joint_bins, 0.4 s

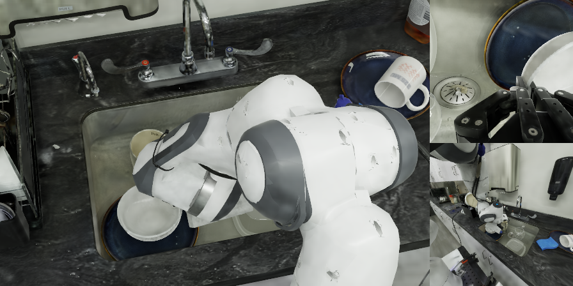R joints -31 21 43 -147 37 177 -42, 486 115 -23, 22 30 -93, -23 94 25, 7. Camera -208 169 1165, 57 -11 -82, -19 -98 0

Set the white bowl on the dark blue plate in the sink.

132 147 124 133 124 141 123 1
